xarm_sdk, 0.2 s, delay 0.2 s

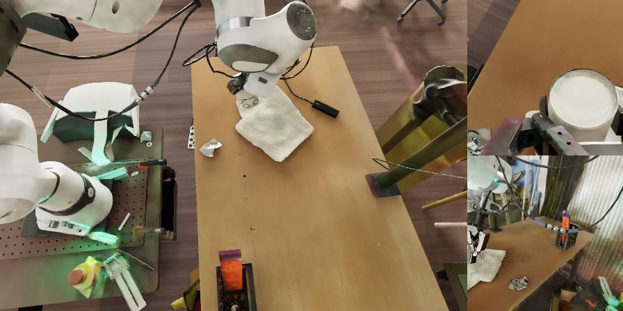R 502 282 233, -26 38 -89, 88 48 -4, 61. Camera 448 -244 825, 2 45 -89, 100 -6 -1
arm.set_servo_cartesian([502.1, 282.1, 232.7, -177.2, -27.2, 117.6])
arm.set_gripper_position(588)

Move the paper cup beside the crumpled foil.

arm.set_servo_cartesian([472.3, 134.2, 207.4, -179.4, 0.5, 106.5])
arm.set_gripper_position(585)
